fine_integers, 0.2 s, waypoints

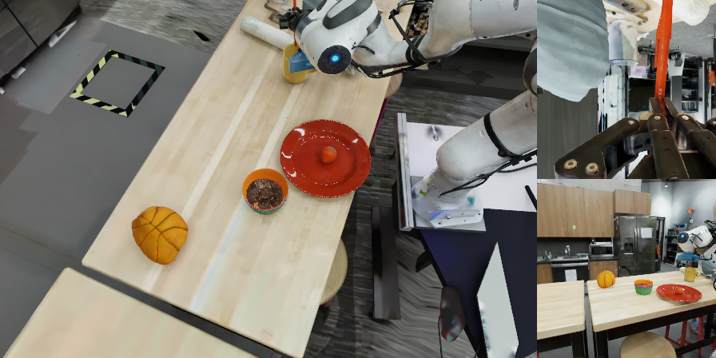R 472 -384 221, 25 -89 -37, 96 27 0, 7. Camera 481 494 904, 4 -45 -89, -100 -7 -1
47193,-38434,22100,12441,16340,-8355,738

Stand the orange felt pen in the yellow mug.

46940,-38105,20855,12417,16325,-8383,36
